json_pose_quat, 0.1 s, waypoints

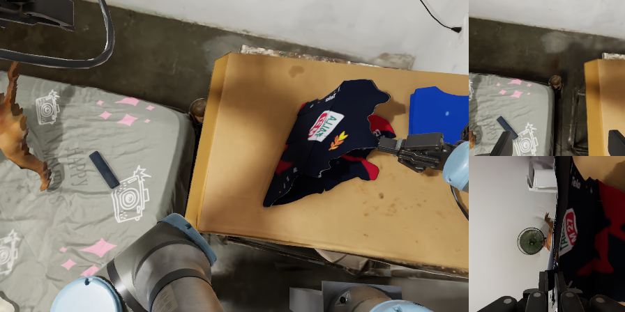R 337 -254 154, 28 94 -21, -6 -20 -98, 9. L 373 292 424, 48 -1 -88, -2 -100 0, 88. Camera 77 0 762, 34 6 -94, 7 -100 -4
{"right": {"position": [0.337, -0.254, 0.154], "rotation": [0.622, -0.769, 0.113, -0.092], "gripper": 0.009}, "left": {"position": [0.373, 0.292, 0.424], "rotation": [0.004, 0.969, -0.010, 0.246], "gripper": 0.088}}

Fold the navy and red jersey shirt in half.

{"right": {"position": [0.336, -0.255, 0.153], "rotation": [0.625, -0.767, 0.113, -0.092], "gripper": 0.000}}
